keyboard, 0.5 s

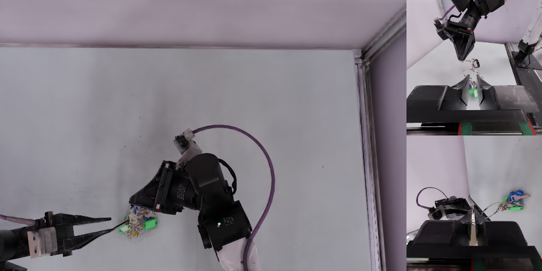R -132 827 39, -87 44 24, 44 90 -6, 7. L -198 830 -17, 98 0 20, 20 -2 -98, 17. Camera 1016, 0 98 20, 100 0 0

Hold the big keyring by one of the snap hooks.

R> a1 r1 w1 x7 L> x1
